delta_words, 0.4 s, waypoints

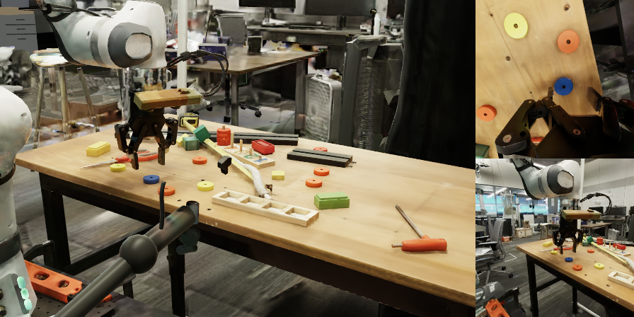R -195 391 1190, 0 100 -1, -83 -1 -56, 56. Camera 437, 0 30 95, 100 0 0

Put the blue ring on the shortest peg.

R right 4 down 22 away 7 tipaway 1 close 1
